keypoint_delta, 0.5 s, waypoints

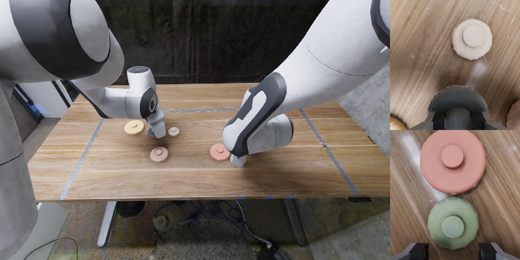R 179 569 426, 0 100 0, 48 0 88, 43. L -188 572 562, 0 100 2, 52 2 -85, 21. Camera 629, -1 72 69, 100 1 0

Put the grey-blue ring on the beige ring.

R500500500498500496502500504 L534483512490500513511502477
